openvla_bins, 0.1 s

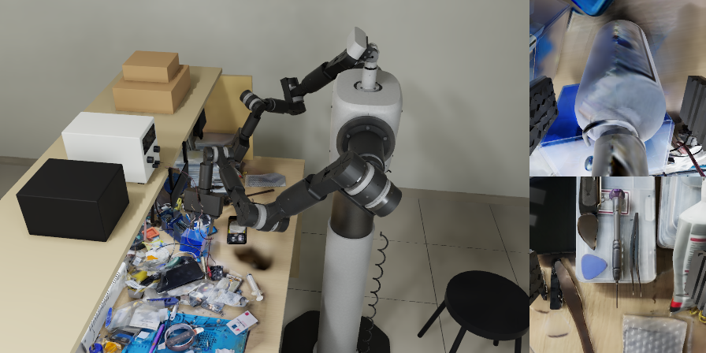R -146 -55 2168, -44 76 48, -6 -56 83, 79. L -236 191 1918, -11 96 27, 95 18 -26, 68. Camera 1314, 0 -83 -56

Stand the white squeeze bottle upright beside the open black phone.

128 128 128 128 128 128 254 128 126 129 128 129 129 215
